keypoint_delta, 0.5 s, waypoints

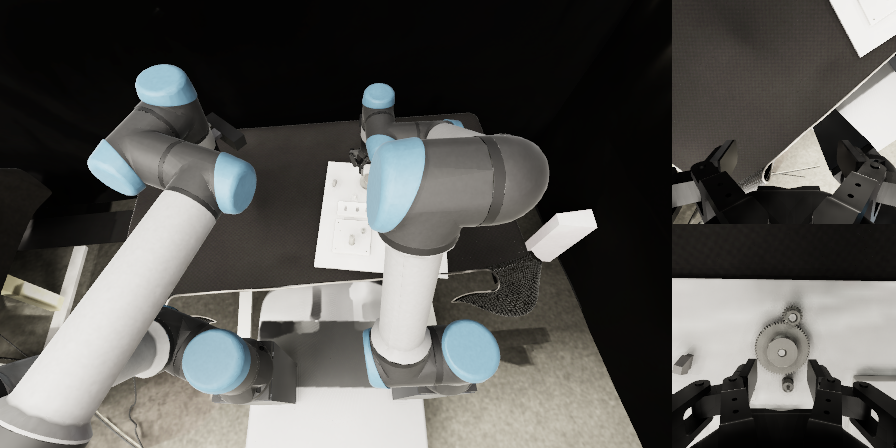R 90 874 655, 0 100 -1, 100 0 -10, 43. L -269 637 417, -3 100 -2, 77 1 -64, 85. Camera 949, -2 88 47, 100 2 0

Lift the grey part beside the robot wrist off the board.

R625530471493471606483484605 L500500500
